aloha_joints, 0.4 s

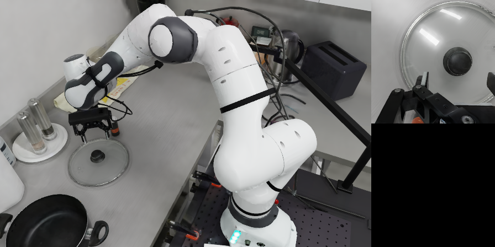R joints -36 48 28 -95 -20 128 51, 627 -100 122, -14 16 -98, 78 62 -1, 80. Camera -7 456 984, 29 -64 -71, -91 -41 0
[-0.626, 0.846, 0.485, -1.662, -0.349, 2.242, 0.889, 0.91]

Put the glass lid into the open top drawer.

[-0.595, 0.906, 0.481, -1.573, -0.345, 2.215, 0.894, 0.92]
